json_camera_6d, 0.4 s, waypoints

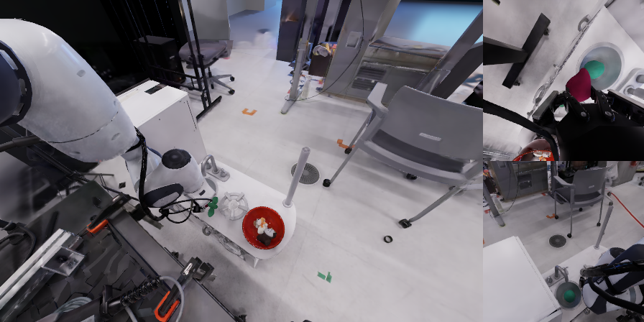R -165 177 716, 1 54 84, -6 -84 54, 48. Camera 719, -5 -63 -77
{"arm": {"position": [-0.165, 0.177, 0.716], "rotation": [-0.998, 0.052, -0.025, -0.057, -0.838, 0.542], "gripper": 0.048}}

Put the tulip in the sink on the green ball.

{"arm": {"position": [-0.184, 0.149, 0.737], "rotation": [-0.832, 0.478, -0.283, -0.553, -0.668, 0.498], "gripper": 0.009}}
